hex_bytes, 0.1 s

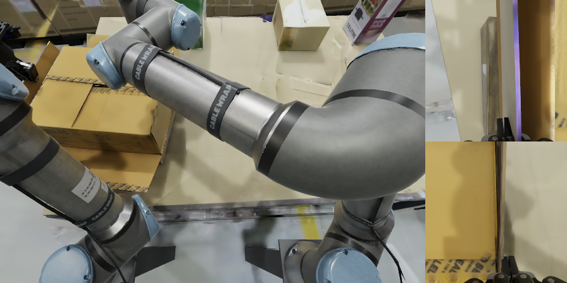R -158 548 470, 1 100 0, 100 -1 -10, 4. L -617 589 512, 21 98 -2, 97 -21 -9, 4. Camera 900, 1 90 44, 100 -1 0

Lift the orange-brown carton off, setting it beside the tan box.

80184E7FF800800800FFF80584B810800800800FFF
